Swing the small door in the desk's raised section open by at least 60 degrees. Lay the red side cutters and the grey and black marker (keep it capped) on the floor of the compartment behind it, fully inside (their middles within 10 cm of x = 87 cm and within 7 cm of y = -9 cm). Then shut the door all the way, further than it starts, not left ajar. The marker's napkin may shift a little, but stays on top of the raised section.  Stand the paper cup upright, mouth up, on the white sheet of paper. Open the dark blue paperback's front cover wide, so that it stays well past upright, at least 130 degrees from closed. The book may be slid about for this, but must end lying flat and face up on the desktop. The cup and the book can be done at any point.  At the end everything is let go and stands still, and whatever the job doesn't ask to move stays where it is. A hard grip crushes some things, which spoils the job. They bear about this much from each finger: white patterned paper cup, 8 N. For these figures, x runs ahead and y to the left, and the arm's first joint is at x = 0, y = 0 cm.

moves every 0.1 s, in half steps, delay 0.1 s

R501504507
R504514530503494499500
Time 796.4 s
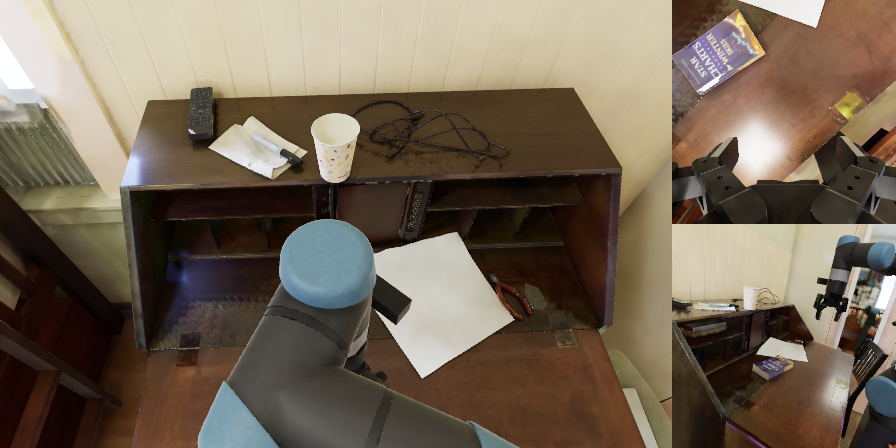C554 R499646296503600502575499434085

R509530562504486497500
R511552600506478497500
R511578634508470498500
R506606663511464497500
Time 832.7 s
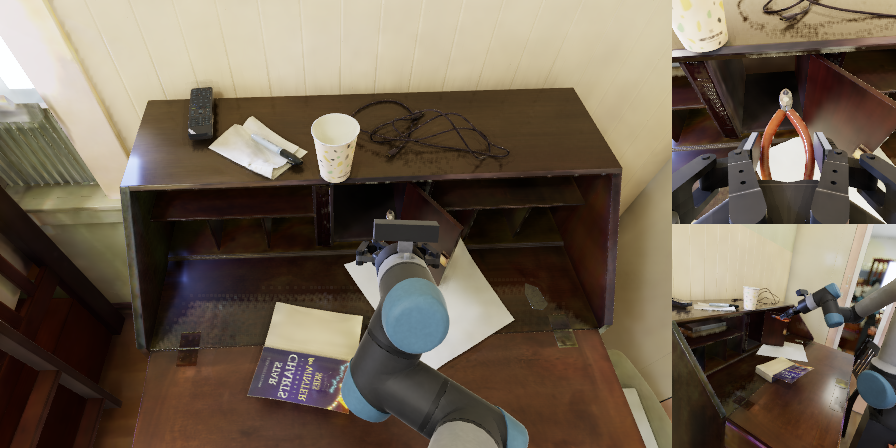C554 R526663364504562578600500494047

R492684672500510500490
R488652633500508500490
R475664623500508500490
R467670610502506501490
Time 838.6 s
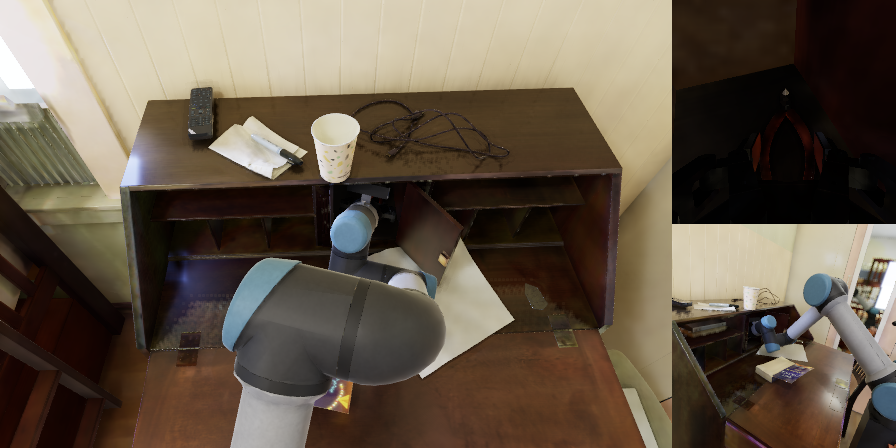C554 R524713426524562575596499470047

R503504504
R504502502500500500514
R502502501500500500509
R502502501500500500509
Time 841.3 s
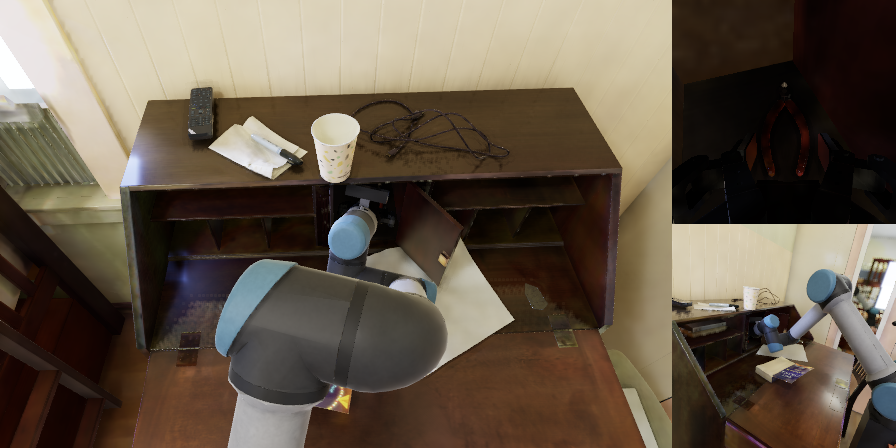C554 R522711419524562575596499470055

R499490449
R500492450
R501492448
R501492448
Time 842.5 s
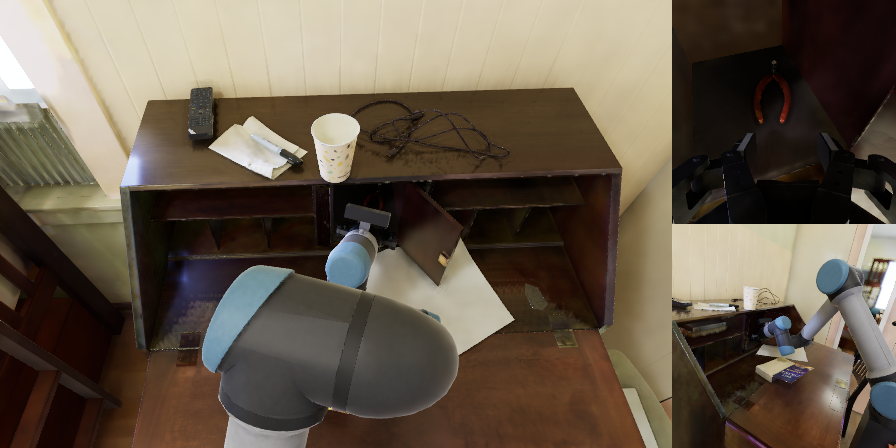C554 R521708402524562575596499470055

R471458429
R450434408
R428410390500498500500
R412396378498496499500
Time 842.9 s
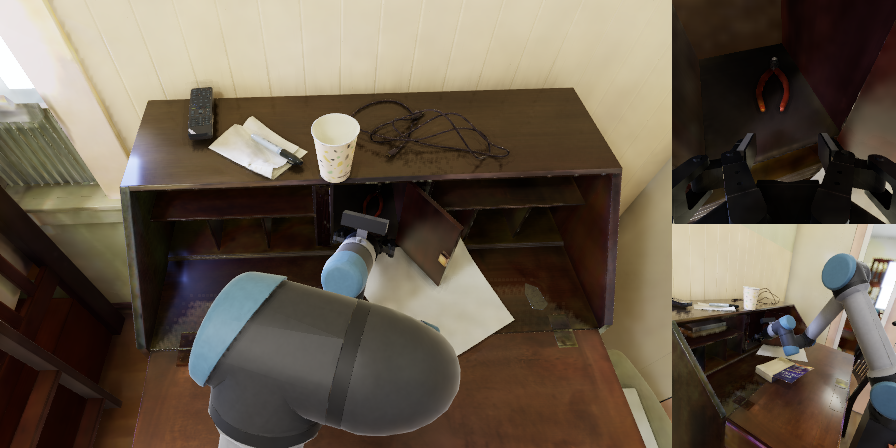C554 R518703393524562575595499470055

R427416405
R415414414492486498500
R403412423486474497500
R391412440480462496500
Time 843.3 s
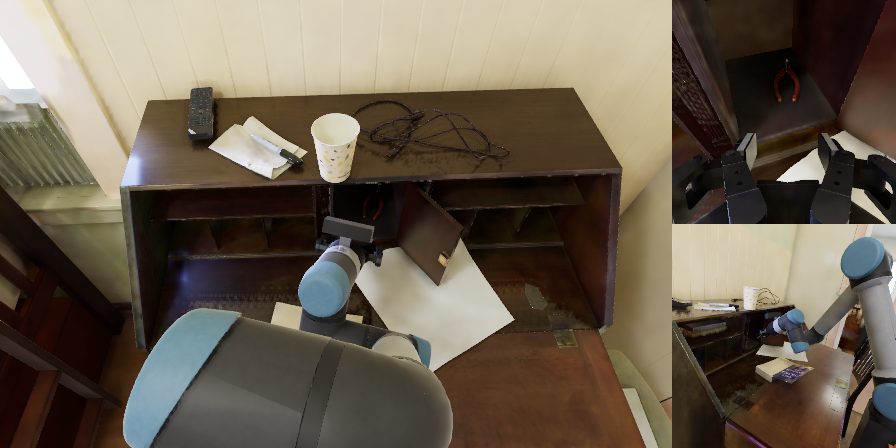C554 R508692382522563575596498474055

R385414452474452493500
R381416464473444492500
R381420471471442491500
R381420475468440492500
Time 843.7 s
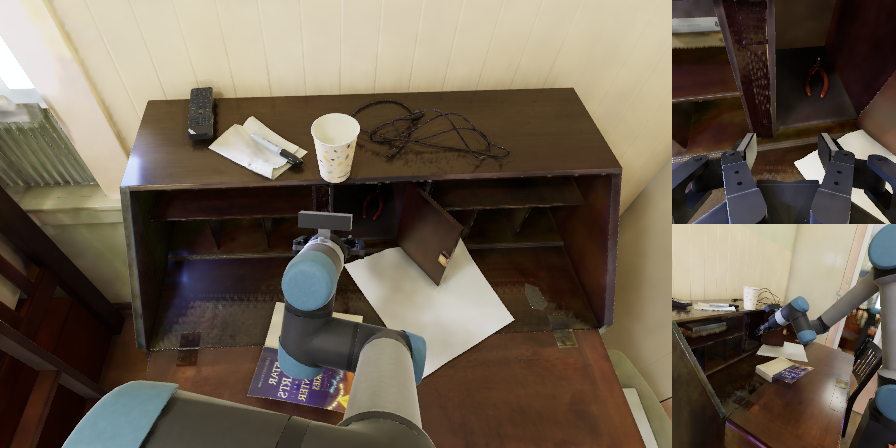C554 R495682377509570571600494494055

R383420476468438492500
R384418479468438492500
R384418479469438490500
R386416483471438491500
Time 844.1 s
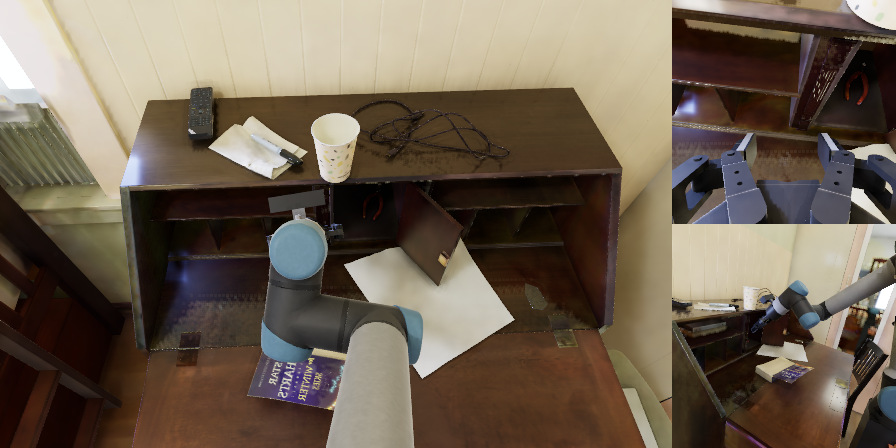C554 R482673375495579561598491520055

R389414486471438491500
R408404518471438491500
R426394548470440492500
R457386586473444492500
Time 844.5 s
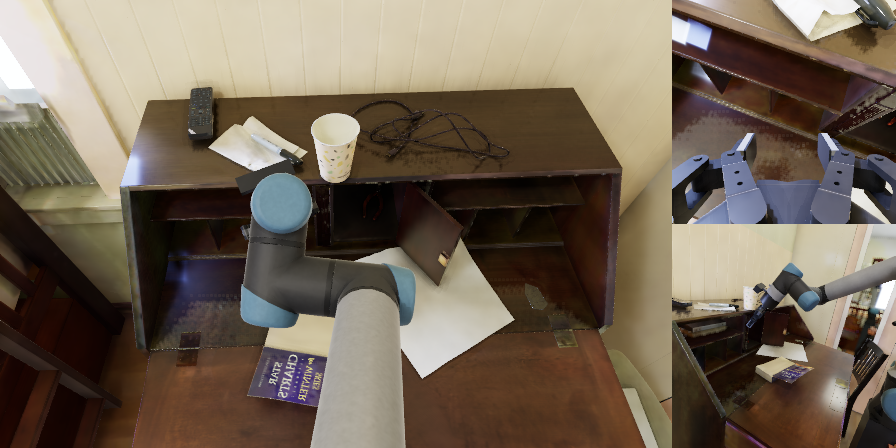C554 R469661376483587546588492548055

R482384616474450493500
R502384636476454494494
R506412609482466495494
R514412615484468496494
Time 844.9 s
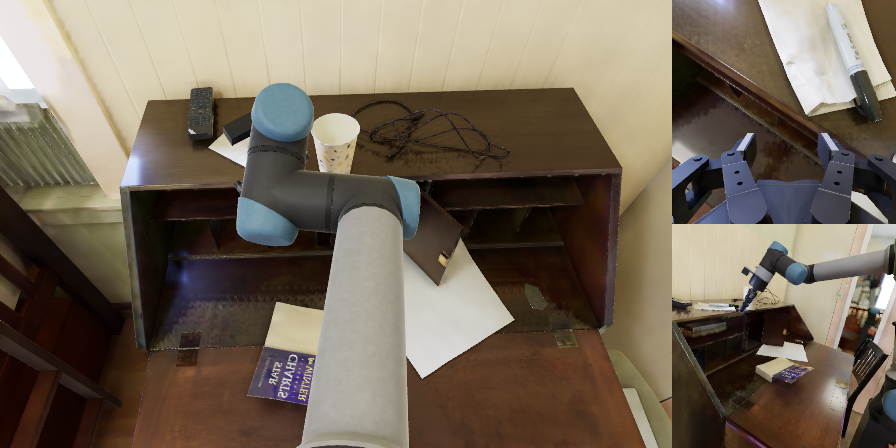C554 R468648391478592533577495564052

R519414618484470496490
R523408632482468495500
R524414623484470496500
R520424609486472497500
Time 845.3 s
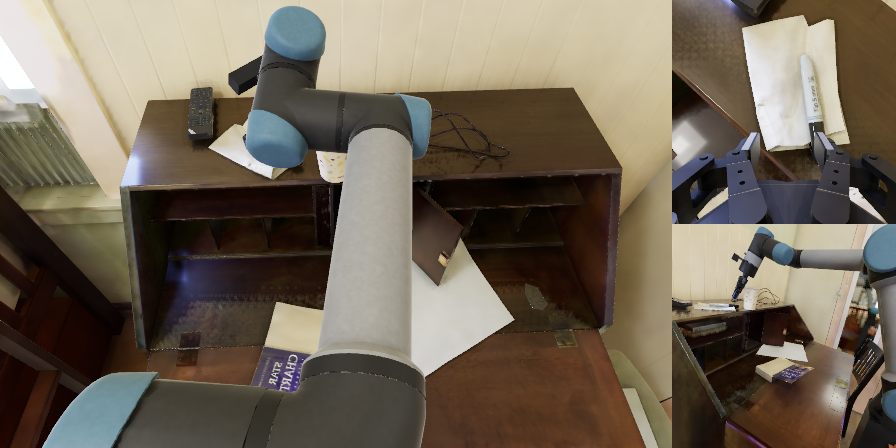C554 R470638404477594526569497572046

R514448574490480497500
R509468546494488499500
R505484523496494500500
R503494511
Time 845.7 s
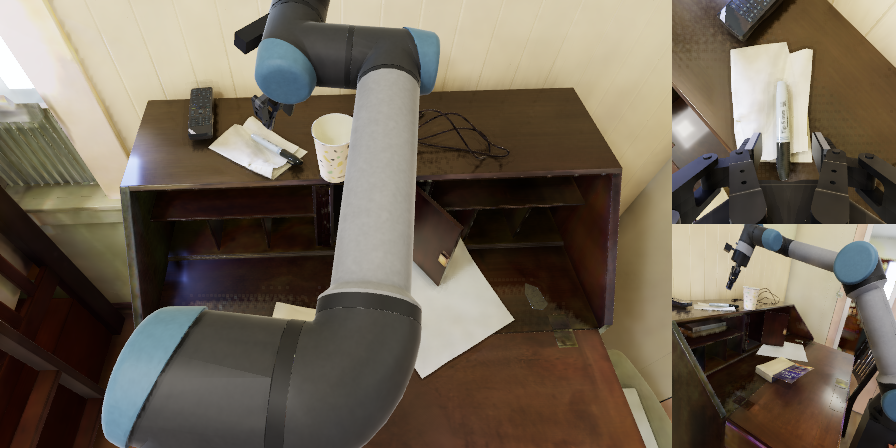C554 R472632412476595520563499578045

R502498505
hold
hold
hold
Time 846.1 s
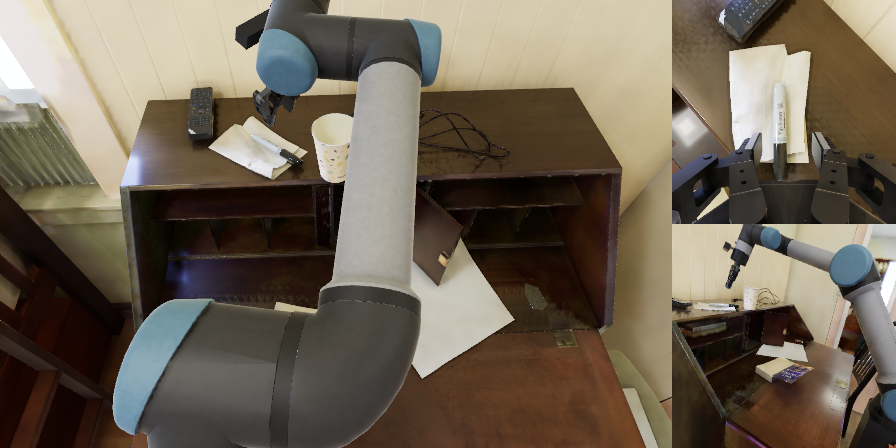C554 R472632413476595519563500578045

hold
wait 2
R498512499
R495524497499500497500
R493536496
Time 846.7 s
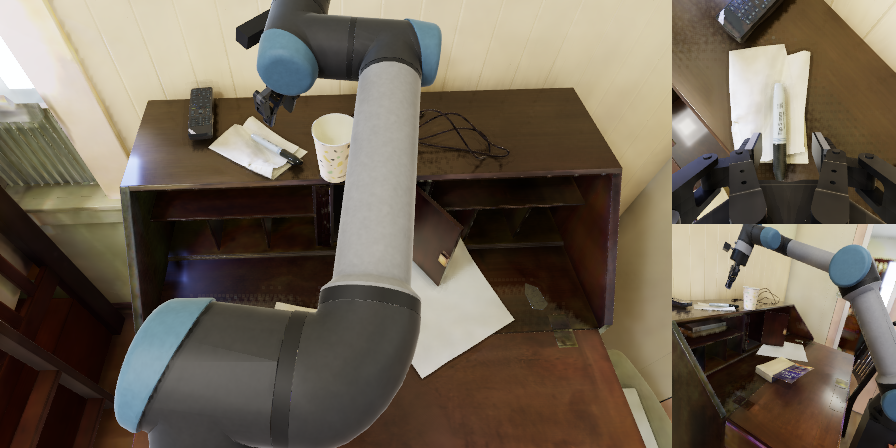C554 R472633413476595519563501578045

R491540495
R491534495
R489534494499498497492
R489534494499498497492
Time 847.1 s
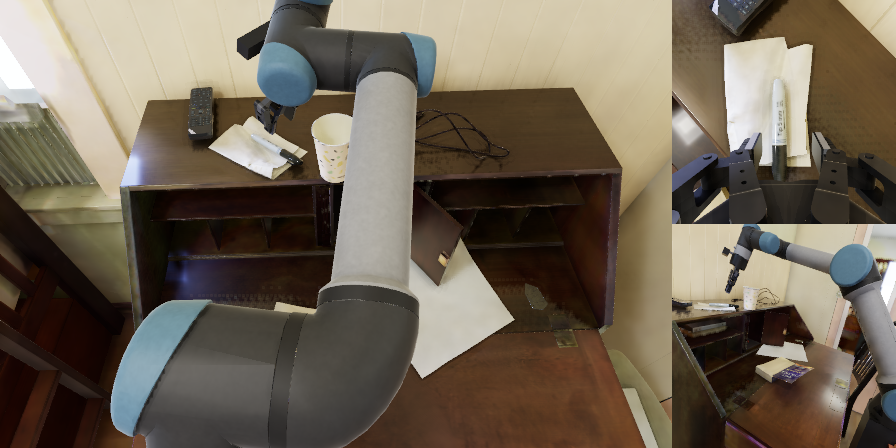C554 R472638413477595518563500578045

R489534494499498497492
R487534495
R487532495
R489530496
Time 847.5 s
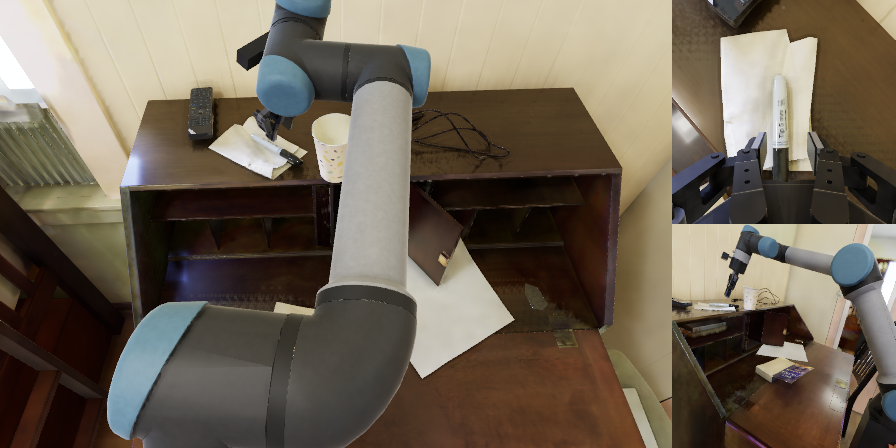C554 R471642413477596518562500578037

R489528494
R489524494
R489522494499498497500
R491518495
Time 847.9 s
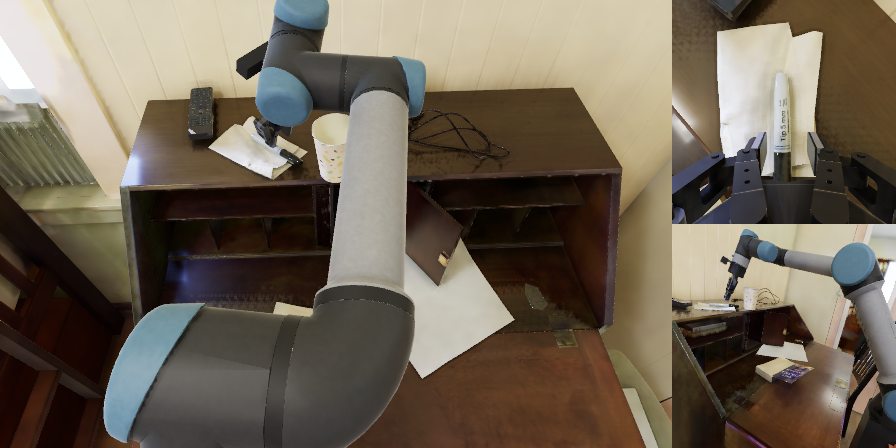C554 R470646413477596518562500578037

R491512495
R492512498
R492512498
R491512500
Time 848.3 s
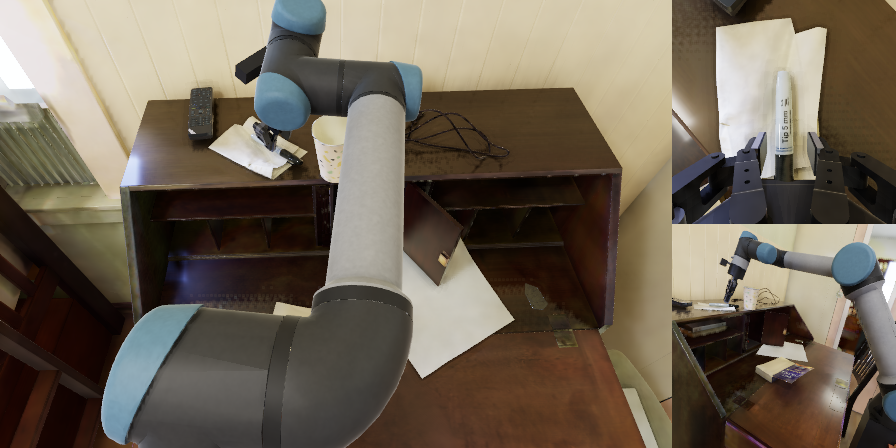C554 R470648412478596517562500578037

R491514500
R491514500
R491514500
R491514500
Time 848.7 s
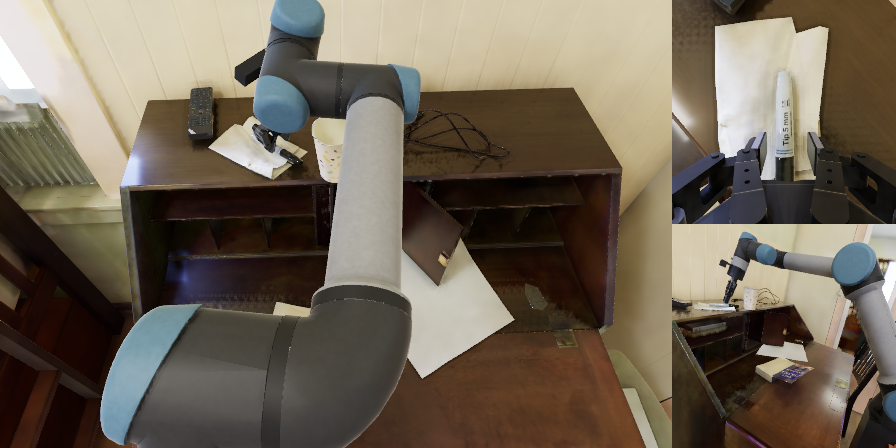C554 R470649413478596517562500579037

R493514501
R493514501
R493514501
R493514501
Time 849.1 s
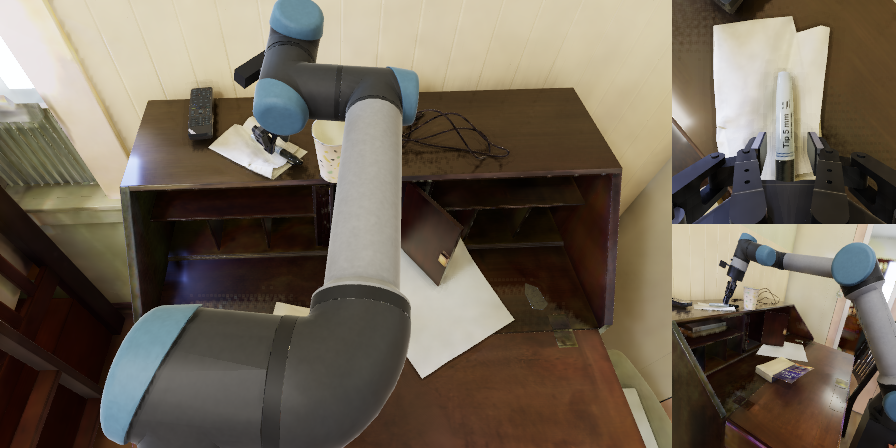C554 R469650413478596518562500579037

R493512501
R493512501
R493512501
R491512500
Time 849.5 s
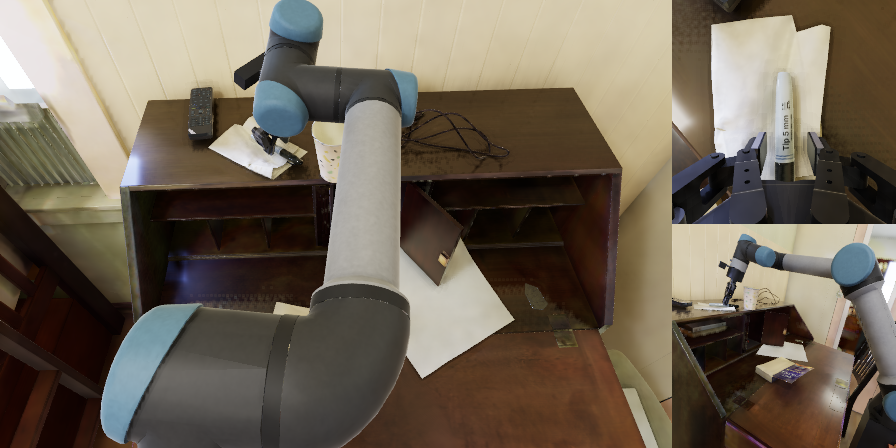C554 R469651413478596518562500579037

R492512498
R492514498
R494512499
R494510499
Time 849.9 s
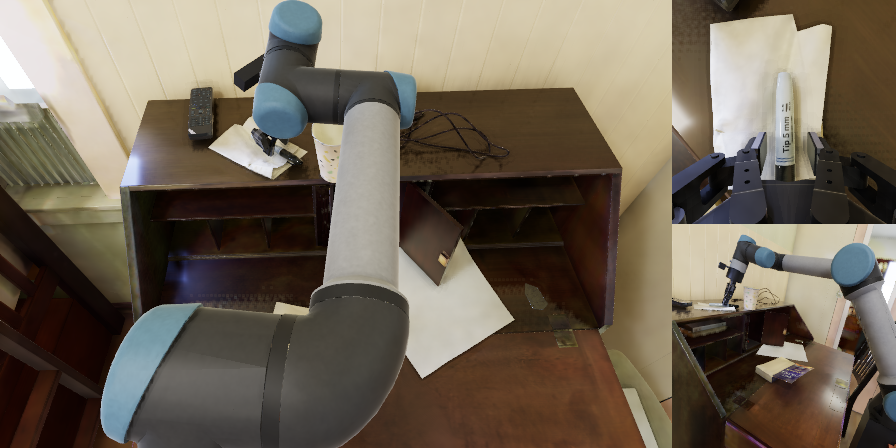C554 R469652413478596517562500579037

R494506499
R494506499
R494504499
R496504498498500499463
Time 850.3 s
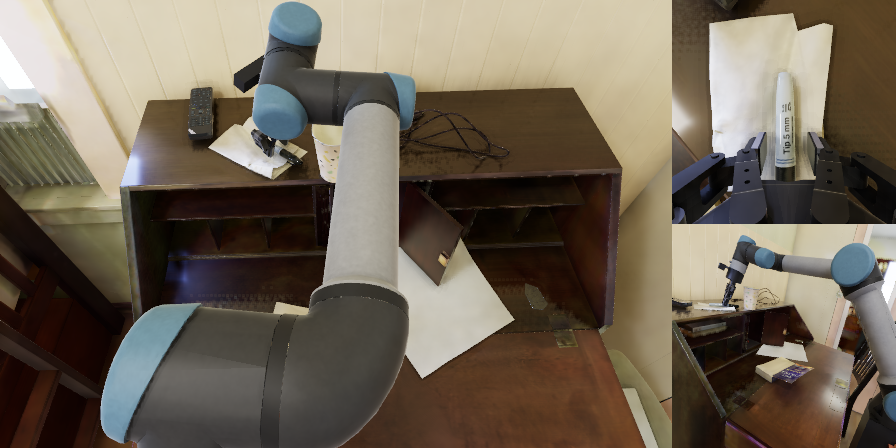C554 R468652413478596517562500579037

R496504498500500500463
R498502499500500500463
hold
R500498500500500500476
